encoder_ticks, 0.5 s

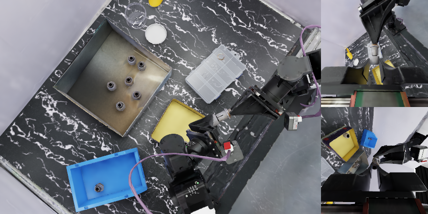R joints 48 48 47 -27 -33 -115, 156 -32 282, 9 91 -41, -12 42 90, 18. L joints -31 71 64 -35 63 68, 191 29 276, -18 -94 -30, -83 31 -47, 31. Camera 274 166 1027, 8 -11 -99, -80 -59 0
2592,2599,2588,1737,1669,737,18,1691,2851,2774,1646,2761,2820,31

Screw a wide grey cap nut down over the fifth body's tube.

2597,2620,2605,1732,1675,737,0,1691,2851,2774,1644,2760,2820,0
